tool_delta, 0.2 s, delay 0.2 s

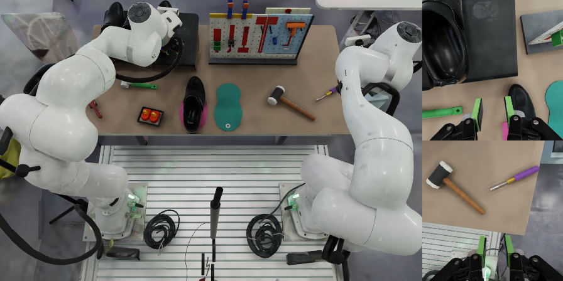R 485 922 596, -3 99 17, 98 0 17, 25. L -150 985 799, 16 93 34, 98 -13 -11, 31. Camera 1175, 0 92 39, 100 0 0

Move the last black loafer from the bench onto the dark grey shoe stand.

R500500500500500500499 L454522499498495499499
